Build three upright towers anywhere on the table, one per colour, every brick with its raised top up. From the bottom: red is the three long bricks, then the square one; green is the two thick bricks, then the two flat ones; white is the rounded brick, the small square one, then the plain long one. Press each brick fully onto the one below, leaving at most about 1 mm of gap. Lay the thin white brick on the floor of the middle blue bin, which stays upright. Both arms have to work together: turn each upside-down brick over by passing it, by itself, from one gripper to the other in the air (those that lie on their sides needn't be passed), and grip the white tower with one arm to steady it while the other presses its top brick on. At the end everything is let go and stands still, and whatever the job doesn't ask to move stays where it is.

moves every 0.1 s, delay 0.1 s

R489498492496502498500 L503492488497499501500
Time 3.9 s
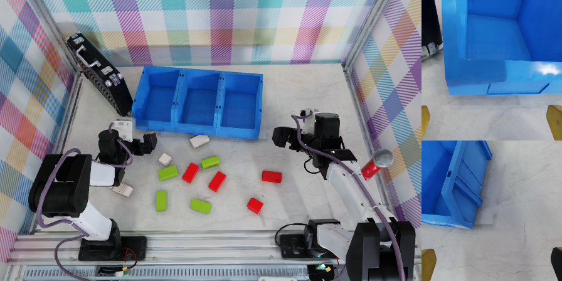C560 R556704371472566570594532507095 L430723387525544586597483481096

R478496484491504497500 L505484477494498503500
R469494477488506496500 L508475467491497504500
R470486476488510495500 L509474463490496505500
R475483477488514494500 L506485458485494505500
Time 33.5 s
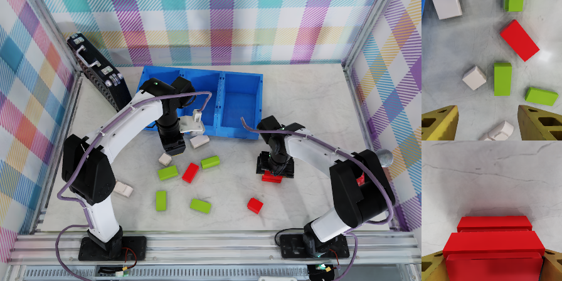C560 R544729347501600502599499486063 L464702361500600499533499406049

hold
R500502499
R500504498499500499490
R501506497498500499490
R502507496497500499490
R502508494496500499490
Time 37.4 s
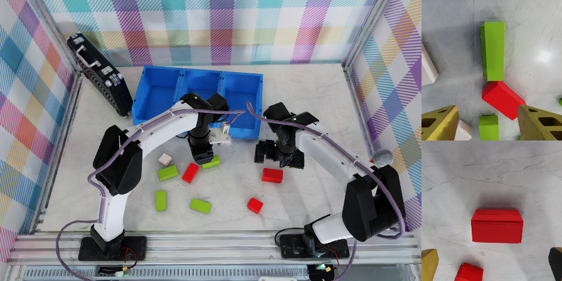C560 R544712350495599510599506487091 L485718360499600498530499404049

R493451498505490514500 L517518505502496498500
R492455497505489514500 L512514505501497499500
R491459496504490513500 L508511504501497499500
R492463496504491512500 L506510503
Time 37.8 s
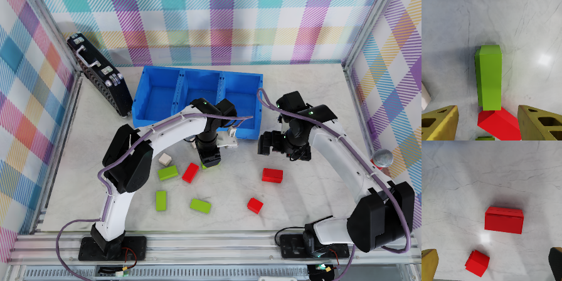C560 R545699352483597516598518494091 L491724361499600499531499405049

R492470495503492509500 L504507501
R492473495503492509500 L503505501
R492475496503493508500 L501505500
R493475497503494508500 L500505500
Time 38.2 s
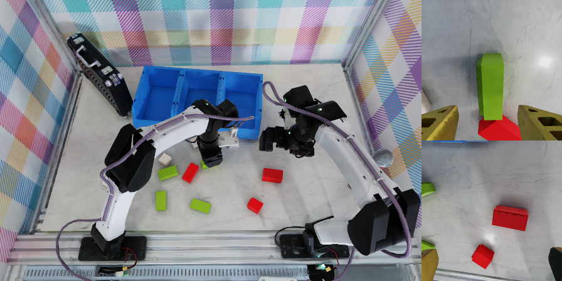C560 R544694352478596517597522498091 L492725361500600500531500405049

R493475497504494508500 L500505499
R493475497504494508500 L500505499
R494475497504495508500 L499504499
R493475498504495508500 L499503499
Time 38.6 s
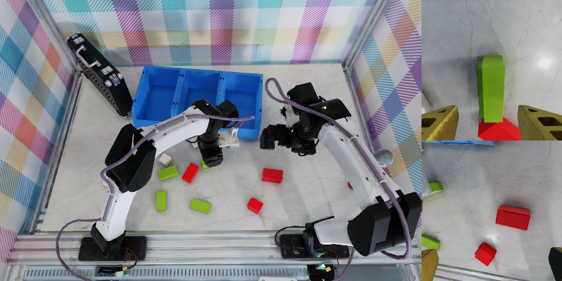C560 R544691352475595518597525500091 L492725361500600500532500405049

R493477498504495507500 L498503498
R493480497503495506500 L498503498
R494483496503496505500 L498503498
R494484496502496505500 L498502498
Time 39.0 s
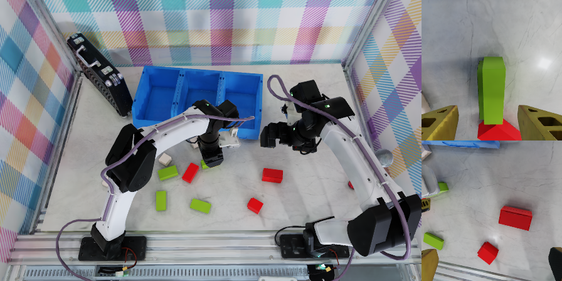C560 R544689352473594519596527502091 L492726361500600500533500406049

R494485497503496505500 L498501499
R494485497503496505500
R495487498503497505500
R497491498501498503500
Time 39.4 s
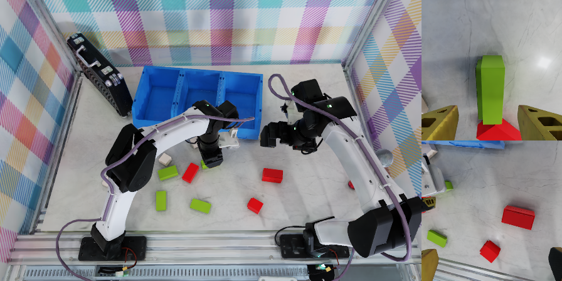C560 R543687352470593520595529504091 L492726361500600499533499406049

R498497499
hold
hold
hold
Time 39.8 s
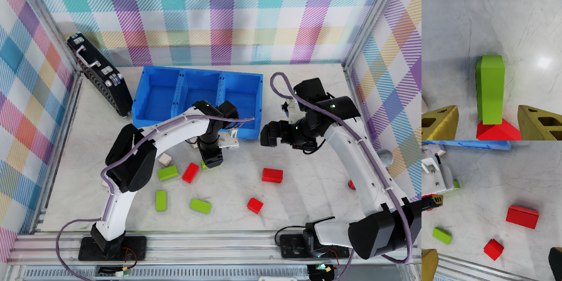C560 R542685351468593520595532506091 L492726361500600499533499406049

hold
hold
hold
hold
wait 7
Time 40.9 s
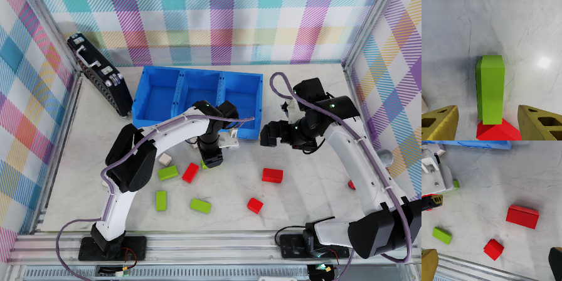C560 R542685351468593520595532506091 L492726361500600499533499406049

hold
L500505500
L500511500
L501514500
L502515502
L504513503
L504509504
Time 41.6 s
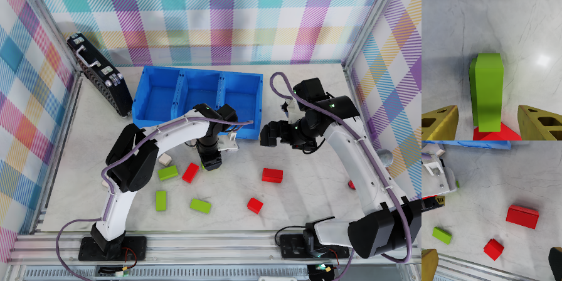C560 R542685351468593520595532506091 L491730360499600498533499406049

L504508504
L504509503
L503511503
L503511503
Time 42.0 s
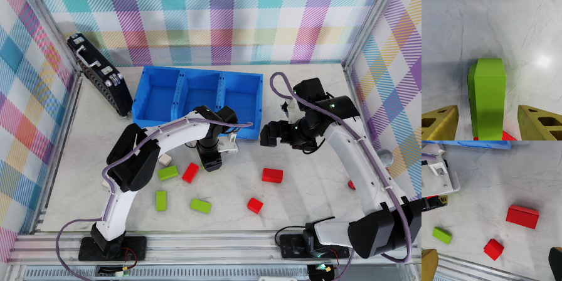C560 R542685351468593520595532506091 L491732360499600499533499406049

L504508503
L504505503
L503503503
L503502502
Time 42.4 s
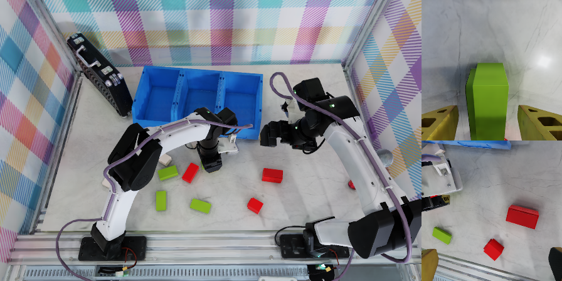C560 R542685351468593520595532506091 L491734360499600499533499406049

L502502502
L502502502
L501502501
hold
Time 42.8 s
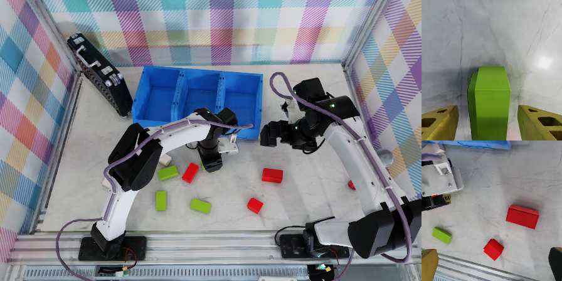C560 R542685351468593520595532506091 L491734361500600499533499406049

hold
hold
hold
L500499500500501500460
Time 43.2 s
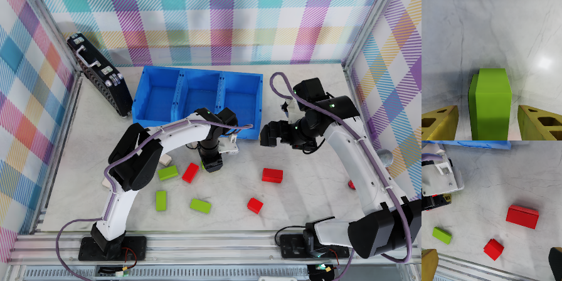C560 R542685351468593520595532506091 L492734361500600499533499406049

L500499500500501500460
L500500500500501500470
L500500500500501500478
L500500500500501500478
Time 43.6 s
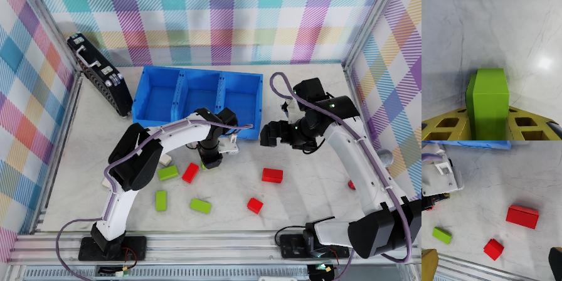C560 R542685351468593520595532506091 L492734361500600499533499406023

L500499500500501500478
L500492500
L500484500
L501471499502501500490
L501458499503502501490
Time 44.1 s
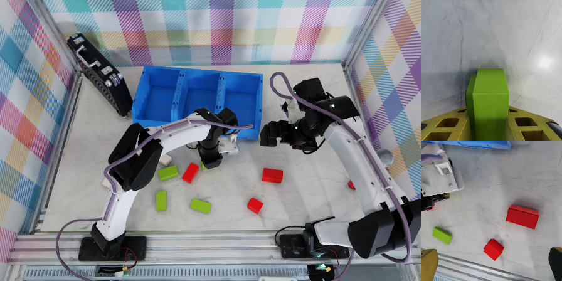C560 R542685351468593520595532506091 L492734361500600499532499405023

L504454499509505502490
L505452498513508503490
L505456495518511504490
L505459497521512505490
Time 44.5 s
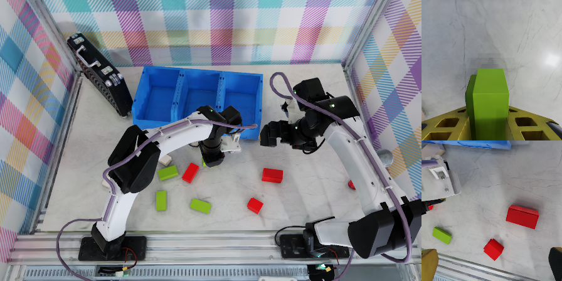C560 R542685351468593520595532506091 L494727360496600507526508404023

R497489501497502502500 L504464499524512505490
R493478501494503504500 L504469501525512505490
R485465503493505508500 L506471505526512504490
R478455502494505512500 L508469508526512503490
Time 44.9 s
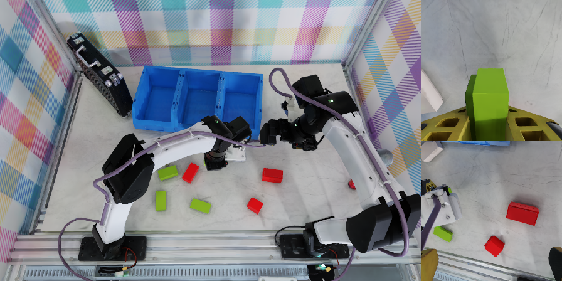C560 R542683352468593517595532503092 L495722356491597523512524404023

R480463497494504512500 L508469510522509501490
R472471494492504514500 L509468510523509500490
R464476493490504516500 L510467509525510500490
R456487495486505515500 L510466506527512501490
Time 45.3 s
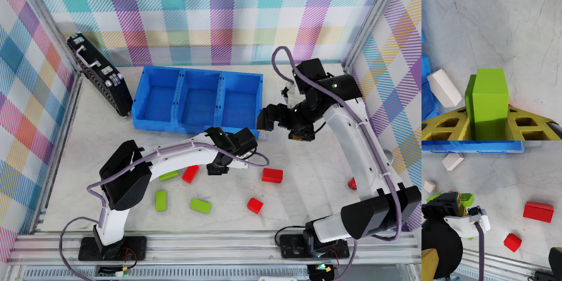C560 R537674354461591515592540496092 L496720356489591540499540408023

R454496498483506513500 L513463506528513501490
R457511498480506509500 L513462508528512500490
R461520499480506506500 L513462509528511500490
R470515499485505505500 L511464510524508499490
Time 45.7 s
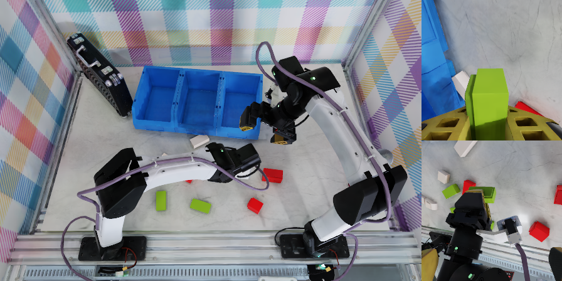C560 R524678354456590498588543483092 L499717354492579560480558421023

R472519499489504504500 L511463509523509498490
R473522500491504504500 L511463508523509498490
R475523500492503504500 L510463506521508497490
R476522502494502504500 L513461505523509497490
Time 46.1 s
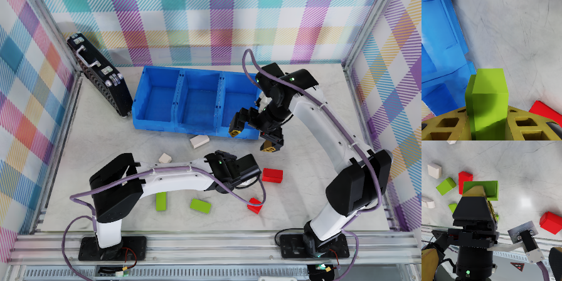C560 R519685352457589489588540475092 L500714355495570571470567432023

R478518503497502505500 L514461505524509497490
R481511502499501505500 L512463505521507496490
R485504503500501505500 L513460505523508496490
R488499504501500505500 L514458505524508496490
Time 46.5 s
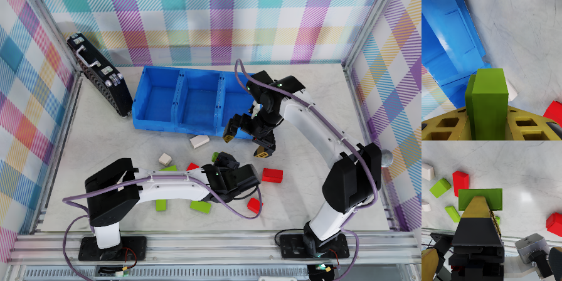C560 R515691352457589486588538472092 L502712354501559581459574446023

R489499502500500505500 L511460504521506495490
R490499501500500505500 L513459504520506494490
R491499501499500505500 L512459504519506493490
R492499500499499504500 L511459503520506493490
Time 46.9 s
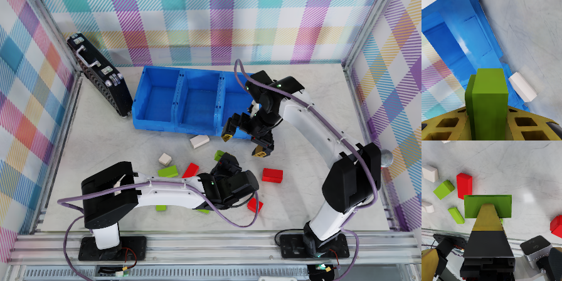C560 R514691353455589487587540472092 L504710354508547588451578462023

R494499500 L510460503517504492490
R497499500 L511459502517504492490
L511458502517504492490
L508461501515503491490
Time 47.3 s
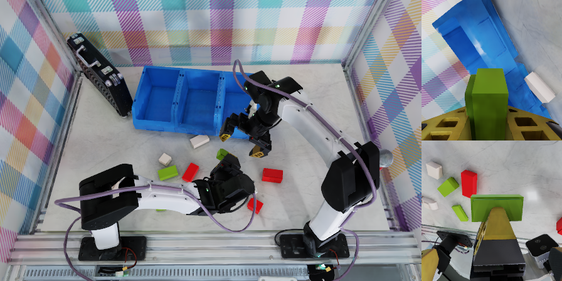C560 R512691353453587486586542472092 L506708354515536592445580477023

L506463501511501490490
L505464502508499489490
L503467502507498489490
L502469501506498489490
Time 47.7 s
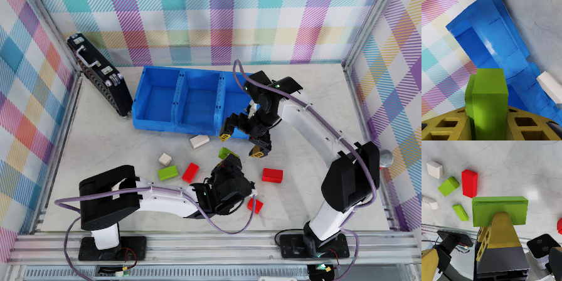C560 R512691353453587486586542472092 L507706354517532593443581483023

L501470501505498489490
L501475501504498491490
L500484500503498494490
L501495500
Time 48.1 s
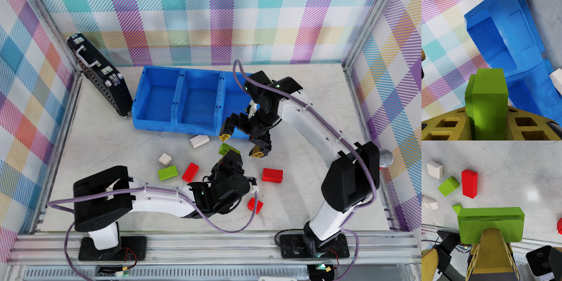C560 R512691353453587486586542472092 L508698354518526595451586486023

hold
hold
L501502500
L501502500
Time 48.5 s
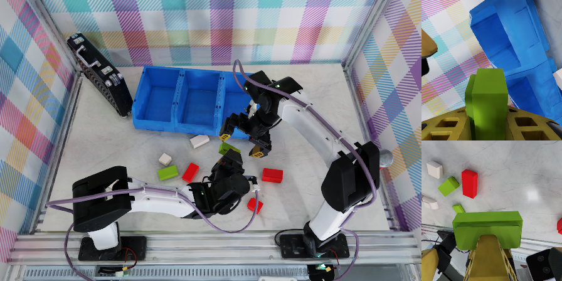C560 R512691353453587486586542472092 L508698354518525595452587486023

L501502500
L501502500
L501502500
L501502500
L501502500
L501502500
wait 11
R497506500
R493511499
R492515498
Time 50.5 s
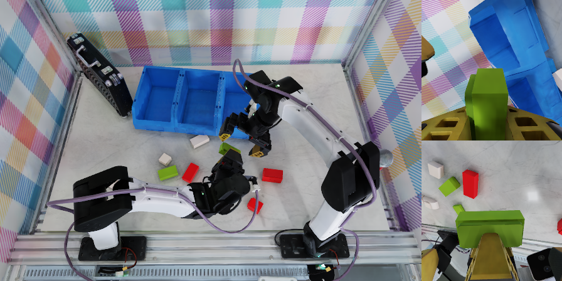C560 R512691353452587487586543472092 L508698354518525595451586486023

R491519496
R493520495
R496516497498502499500
R497516497498502499500
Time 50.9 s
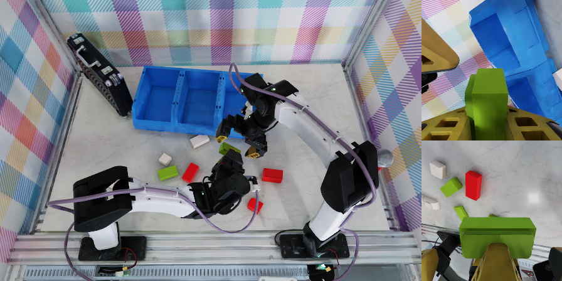C560 R509693353452587487586544474092 L508698354518525595452586486023

R497516496497502499500
R496517495497502499500
R495517495497501499500
R496516495497501499500
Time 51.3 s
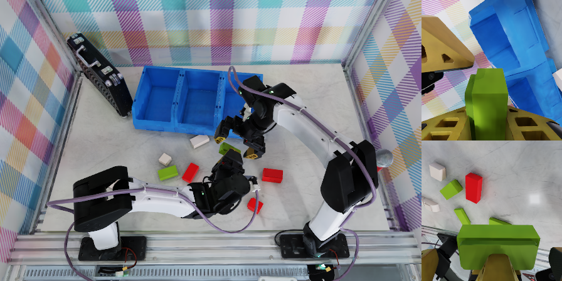C560 R508695353451586488586545474092 L508698354518525595452586486023

R498513495497501499500
R499511495497502498500
R500510494497502498500
R500510494497502498500
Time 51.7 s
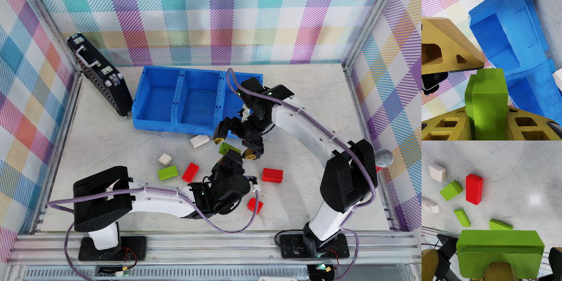C560 R507696353451586488585545474092 L508698354518525595451586486023

R501510494497501498500
R501507495497501498500
R501504498
R500503499
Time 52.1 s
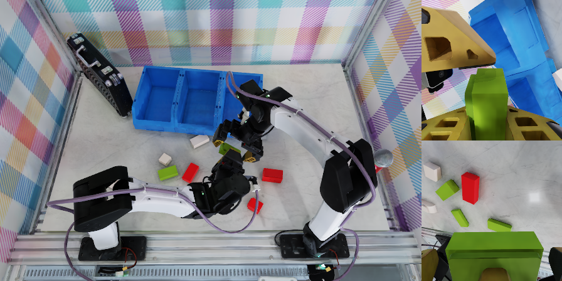C560 R507698352452587487586544472092 L508698354518525595451586486023

R501503499
R501502499
hold
hold
